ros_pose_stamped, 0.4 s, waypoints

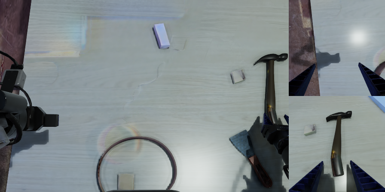R 364 -459 88, 81 -6 -58, -7 -100 0, 64. L 329 240 178, 27 -1 -96, -1 -100 0, 103. Camera 146 -5 902, 33 -6 -94, -1 -100 6
right_pose: {position: {x: 0.3637, y: -0.4589, z: 0.0881}, orientation: {x: 0.888, y: -0.033, z: 0.458, w: 0.015}}
right_gripper: {position: 0.0636}
left_pose: {position: {x: 0.3290, y: 0.2404, z: 0.1777}, orientation: {x: 0.990, y: -0.006, z: 0.138, w: 0.002}}
left_gripper: {position: 0.1031}

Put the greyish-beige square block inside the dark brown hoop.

right_pose: {position: {x: 0.4036, y: -0.4316, z: 0.1238}, orientation: {x: 0.933, y: 0.004, z: 0.359, w: 0.002}}
right_gripper: {position: 0.0719}
left_pose: {position: {x: 0.3290, y: 0.2405, z: 0.1778}, orientation: {x: 0.990, y: -0.006, z: 0.138, w: 0.002}}
left_gripper: {position: 0.1032}
